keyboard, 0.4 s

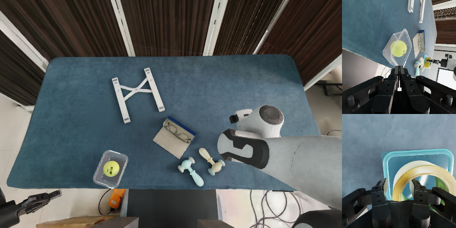R 288 824 212, 0 100 0, 99 0 17, 40. L -415 721 -2, 73 53 44, 45 -85 28, 1. Camera 870, 0 92 39, 100 0 0

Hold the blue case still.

L> x1
